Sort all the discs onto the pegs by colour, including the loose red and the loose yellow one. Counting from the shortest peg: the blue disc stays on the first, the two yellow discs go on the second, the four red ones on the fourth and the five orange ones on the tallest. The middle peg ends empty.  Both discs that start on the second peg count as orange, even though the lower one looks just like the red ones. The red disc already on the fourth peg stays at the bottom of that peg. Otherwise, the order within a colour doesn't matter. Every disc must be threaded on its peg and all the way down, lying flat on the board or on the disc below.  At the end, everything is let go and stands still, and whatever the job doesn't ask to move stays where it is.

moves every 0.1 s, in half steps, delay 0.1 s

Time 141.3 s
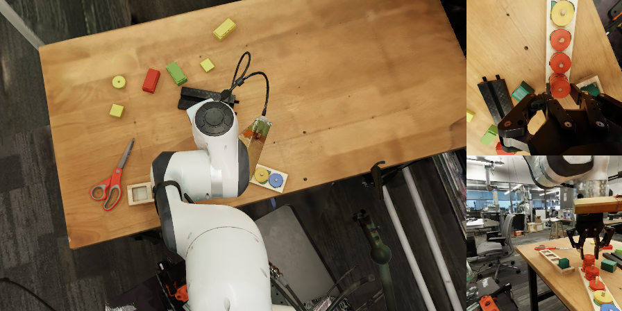C575 R491766318500600505467505406035e504637217

R505504487489500499490
R505504487491500500490
R503504486494500499490
R503504486
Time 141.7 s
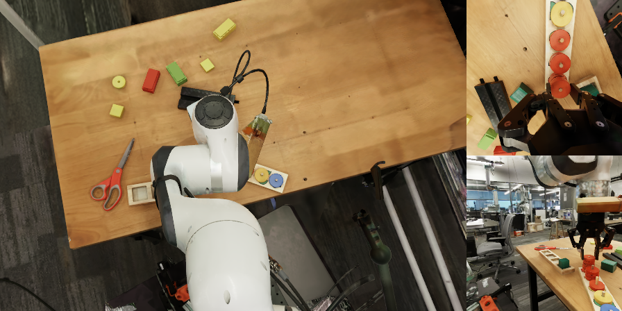C575 R491766318500600503467503406035e504637218

R503504486
R502504488
R502504488
R502504492
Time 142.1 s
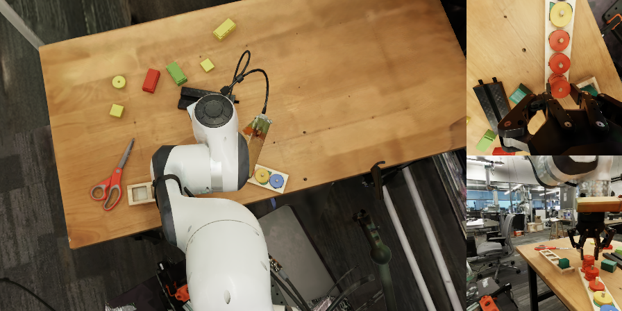C575 R492766318500600501467501406035e504637218

R502504492
R501502494
R501502494
R501502494
R500502496500500500537
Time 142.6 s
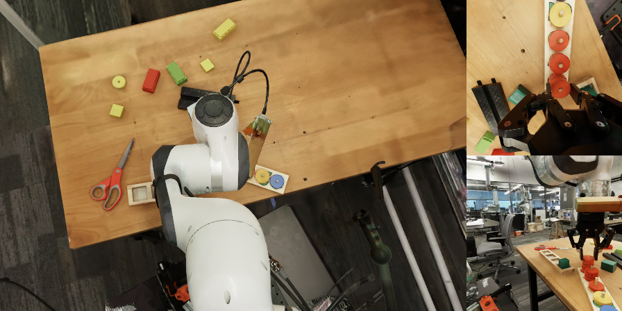C575 R492766317501600501467501406035e504637218

R500500496500500500537
R522488489500500500537
R541474488502500501529
R580472480503500502520
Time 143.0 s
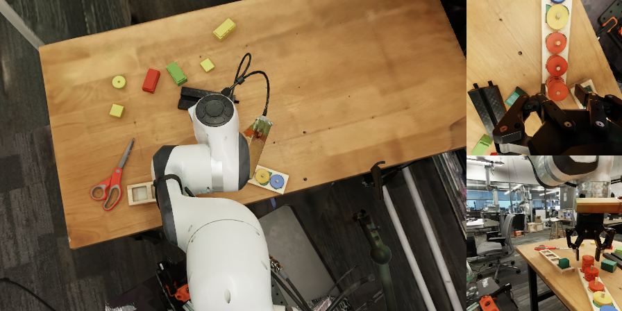C575 R494767315501600498466498406061e504637218

R610474472505498503511
R600508478506496501500
R574542486508496502500
R533552493508494502500
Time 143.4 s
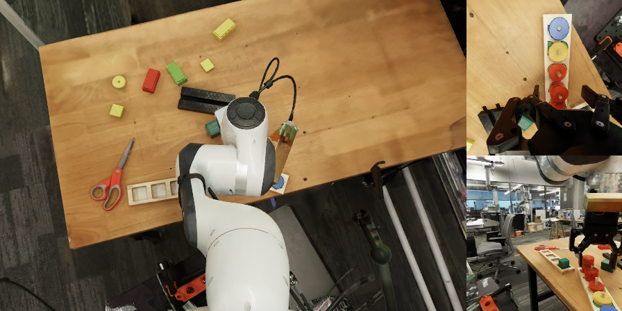C575 R509768312501600497464497407072e505637216

R509552500508494502500
R500540504506494501500
R498530508509494500500
R498514512509494500500
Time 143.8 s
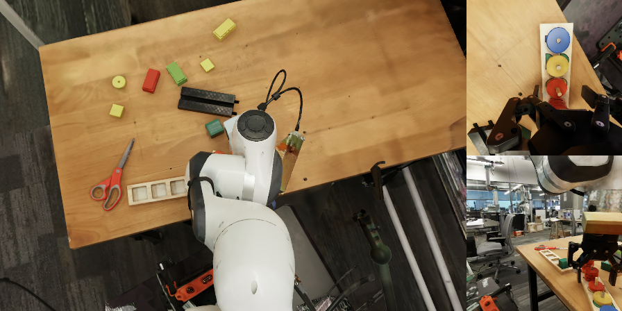C575 R511776309501600496464497407072e506637220

R498504515509494500500
R498496515509494500500
R497494517509494500500
R497494517509494500500
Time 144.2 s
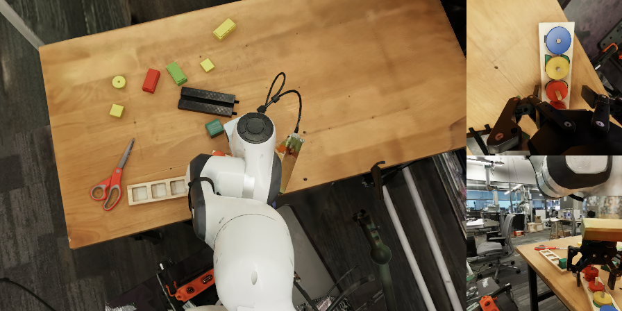C575 R511777309501600496464497407072e506637221

R497494517509494500500
R498494512508496502500
R496496507
R496496503
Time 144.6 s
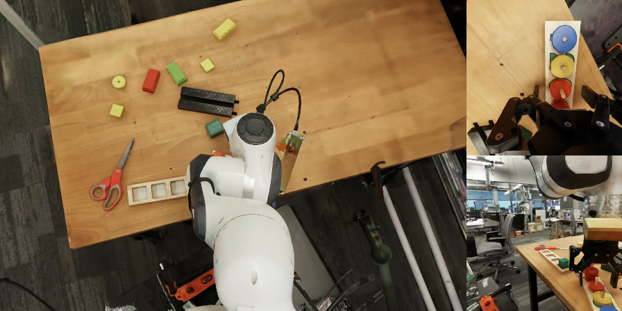C575 R511777311501600499466500406072e506637221

R497498498
R497496498
R497496498
R497496498
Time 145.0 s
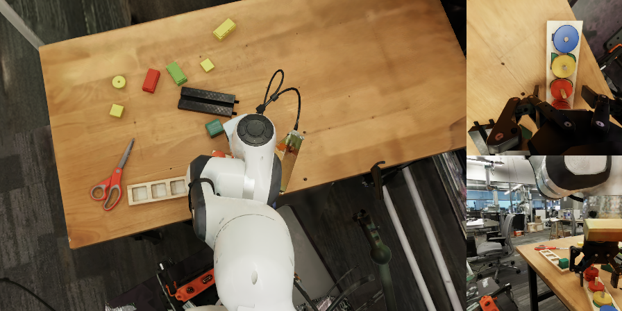C575 R511777311501600500467500406072e506637221

R497496498
R497496498
hold
hold
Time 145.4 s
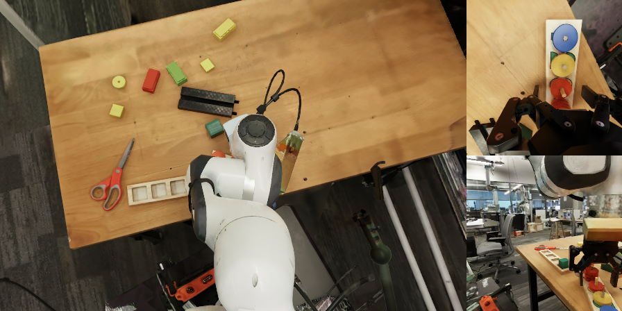C575 R511776311500600501466501406072e506637221

hold
hold
hold
hold
R500502500498500499460
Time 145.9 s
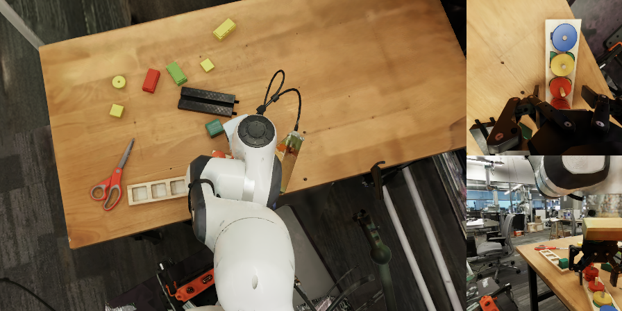C575 R510776311500600501466501406072e506637220

R500502500498500499460
R500502500498500499460
R500502500498500499460
R500502500498500499460
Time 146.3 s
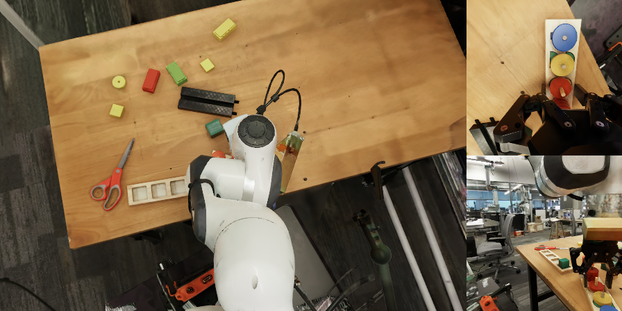C575 R510776311500600501466501406041e506637220

R500502500498500499460
R500502500498500499464
R500502500498500499464
R500502500498500499464
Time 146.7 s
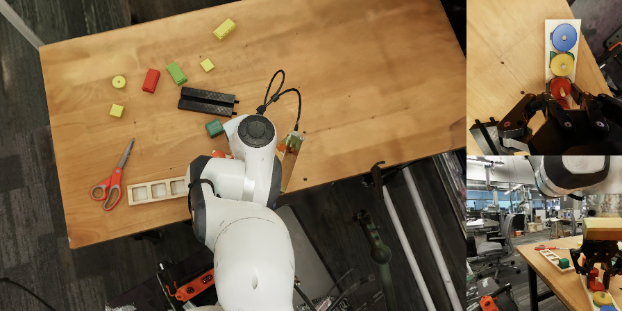C575 R510776311500600501466501406037e506637220

hold
hold
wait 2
R503492495
R501482489
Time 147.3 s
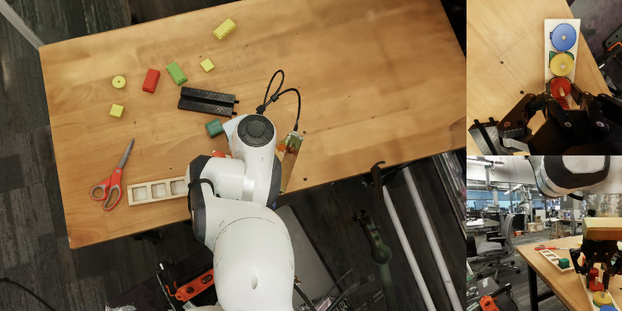C575 R510776311500600500467500406037e506637220

R501464489
R502444492
R504428497
R504420500
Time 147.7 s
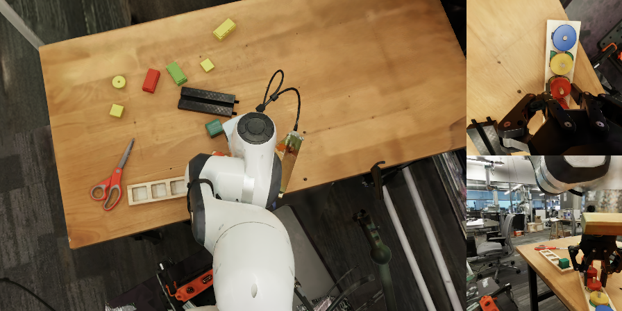C575 R510772309500600498467498406037e506637216

R506420501505500498490
R506422501505502498490
R484442507510502499490
R461462513515502497490
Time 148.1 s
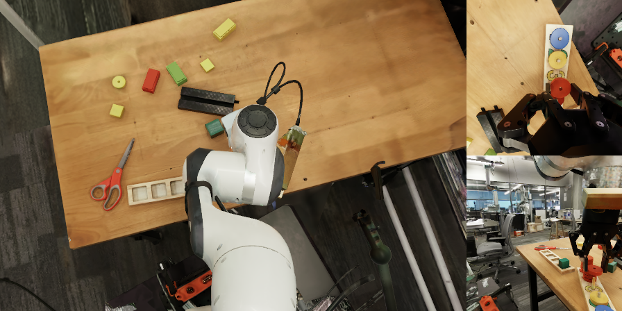C575 R509762310499600499467499406037e506637209

R451480514519502499490
R449490513523502499490
R463512509524502502490
R476528505526502503490
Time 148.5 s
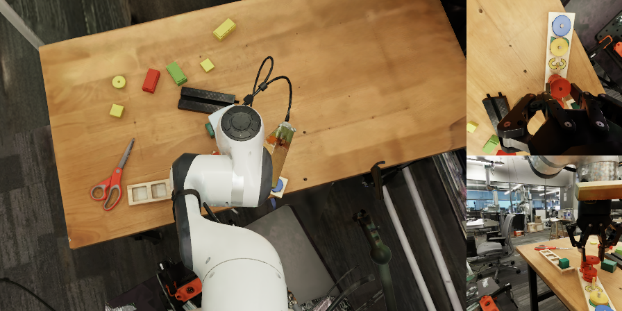C575 R503761312501600504468504405037e505637206

R487528502520504505490
R494520499514504503490
R495508502510504503490
R494500506509504505490
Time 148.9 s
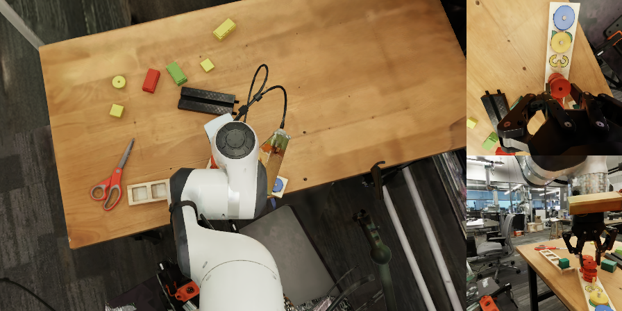C575 R502765311501599510469510406037e505637206

R493498508509504505490
R494498506509504505490
R494498506507504504490
R496498503505502503490
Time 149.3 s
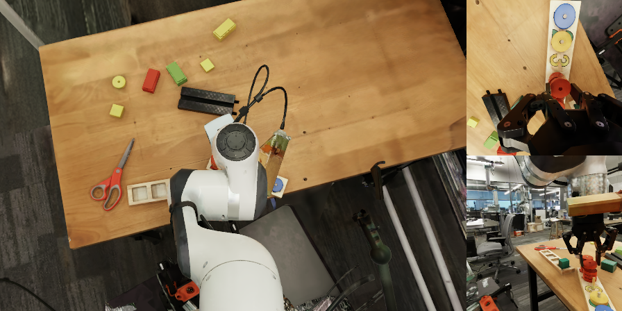C575 R501765312500599512468512406037e505637205

hold
hold
R500496500
R501496498
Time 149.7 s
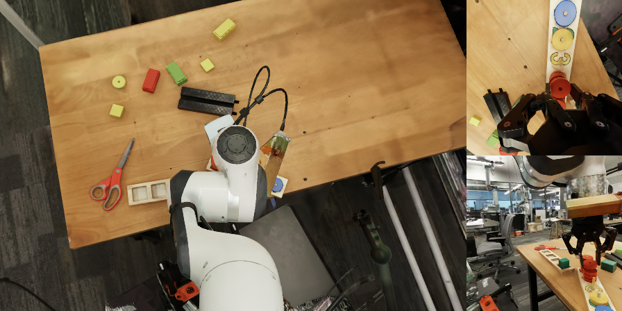C575 R501765312500599514467513406037e505638205

hold
hold
hold
hold
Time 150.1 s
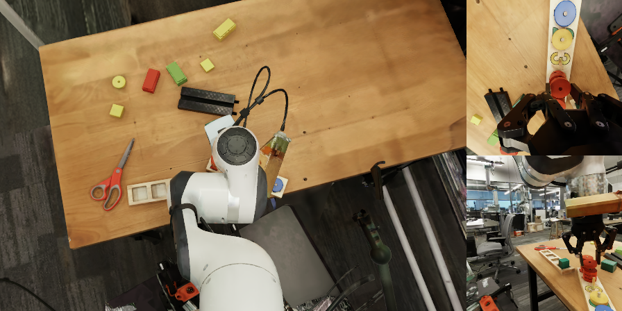C575 R501765312499599514467513407037e505638204

R499502497500504500490
R497504494500510500490
R496504495500510500490
R497504496500508500490
R497504505
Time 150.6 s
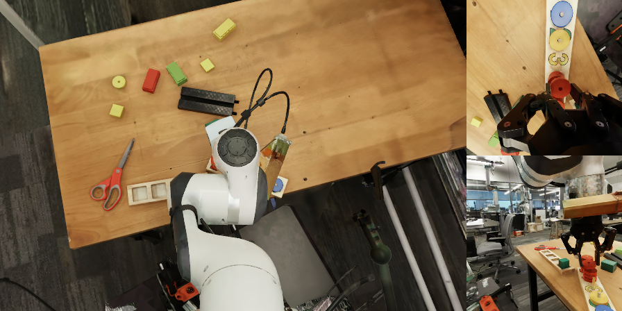C575 R501765311499599514464513407037e505638204

R498506512
R497506514
R497506514
R498508512
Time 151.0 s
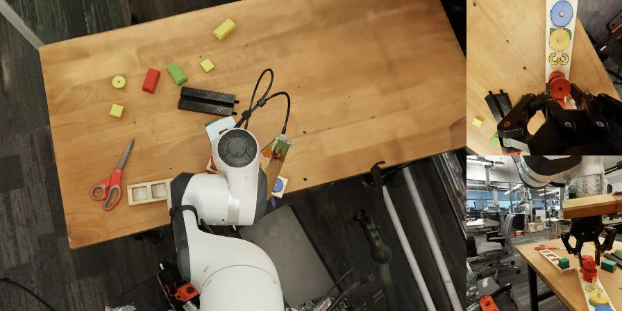C575 R501765312499599515464513408037e505638204

R496508511
R496510511
R497510510
R497510510
R498510508496502500490
R498508508494500499490
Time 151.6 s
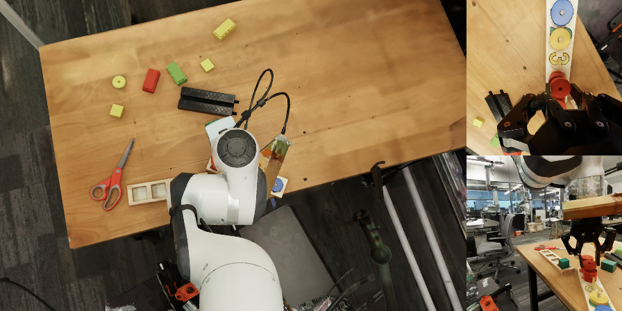C575 R501766312499599515463513408037e505637206

R500510504487500499490
R502512501480500498490
R505512498476500498490
R508512498476500498490
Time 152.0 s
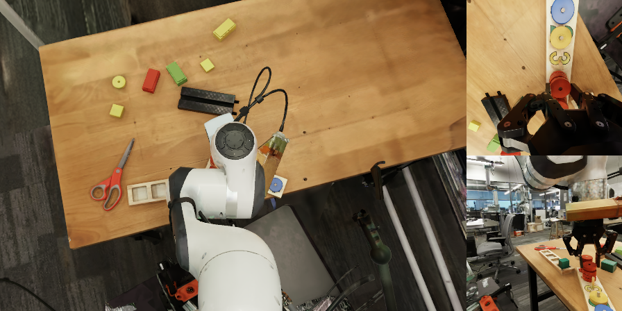C575 R500768313499600509463508407037e505637210

R510508499480500498490
R510504499488500498490
R511502497492500498490
R512502495494500499490
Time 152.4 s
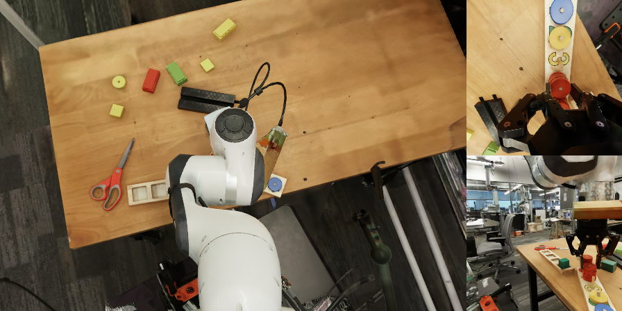C575 R500768313499600503463502407037e505637214

R511502492495500497490
R511502492495500497490
R511502492
R511502492
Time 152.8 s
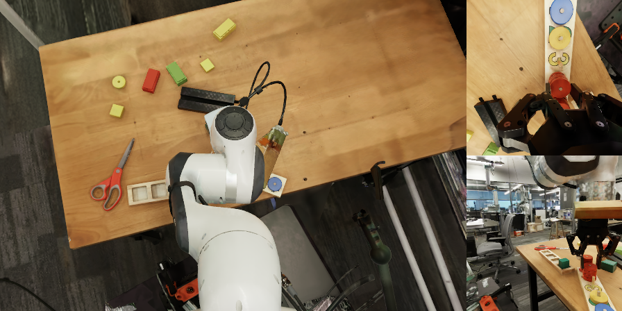C575 R500768313499600502463501407037e505637215

R510502494
R507502495
R507502495
R505502496
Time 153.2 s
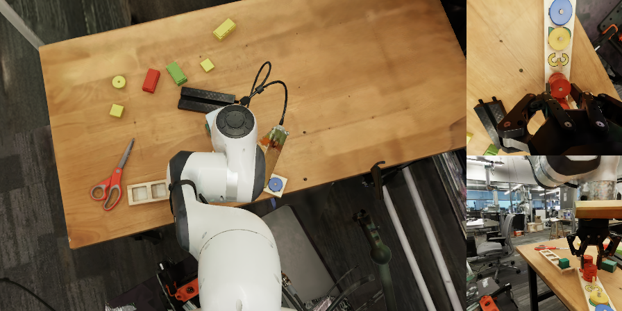C575 R501768313500600501463501407037e505637215

R505502496
R504502497
R502502497
R502498497500500500536
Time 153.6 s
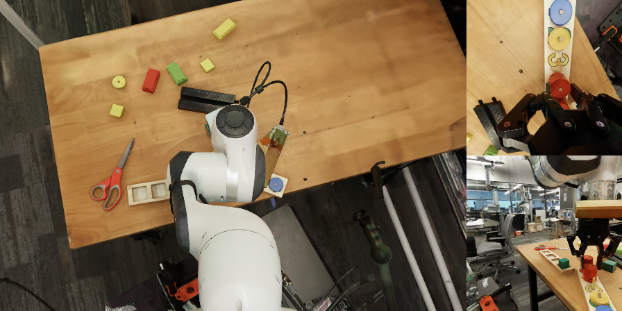C575 R501768313500600500463501407037e505637215

R502496497500500500536
R501472498500500500536
R499444502502500501528
R463420534504504500519
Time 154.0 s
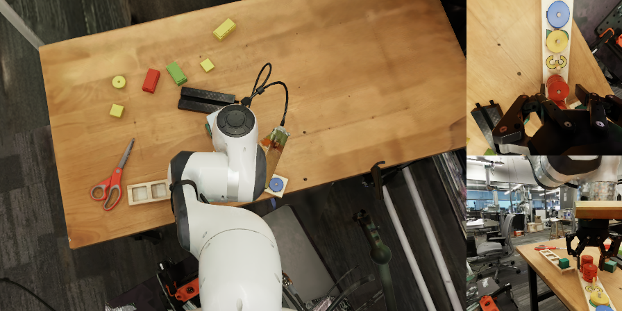C575 R501768311500600498463498407062e504637215

R427404565506510501510
R386422594506516501500
R354448613505518503500
R337476624503522504500
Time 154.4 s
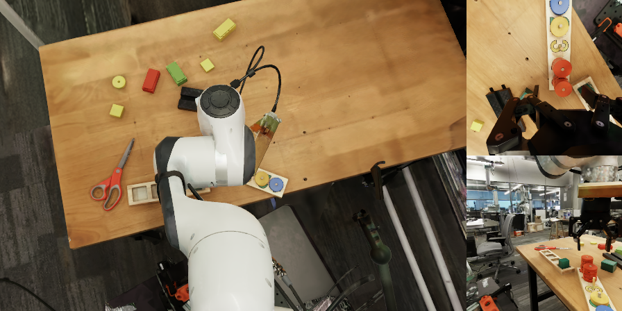C575 R493758320502600500458501409073e503637216

R332494633500526504500
R333502638497528505500
R336502642498530503500
R337500645498530503500
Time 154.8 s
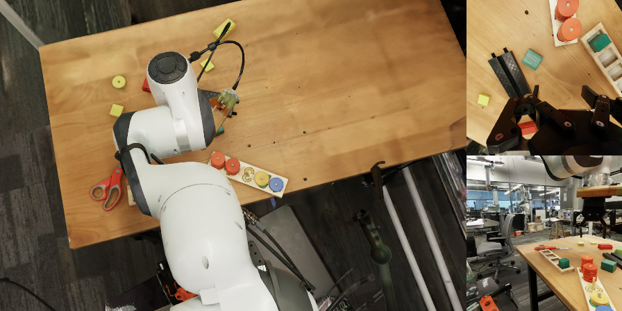C575 R468757338502600500444501417073e499639236

R337496645501530503500
R335494644501530503500
R333492643501528503500
R337500640499526502500
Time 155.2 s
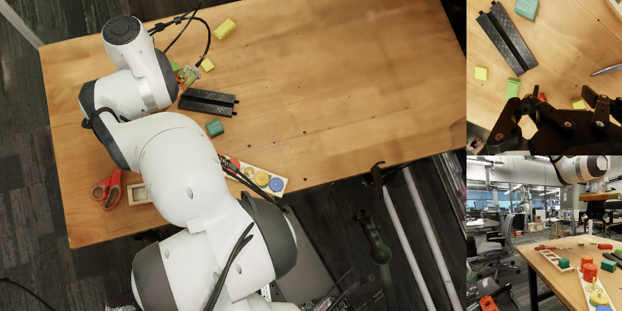C575 R448758355501600500434501425073e495646254

R341510638499526502500
R361522622502522501500
R380532607502520501500
R409526580502512501500
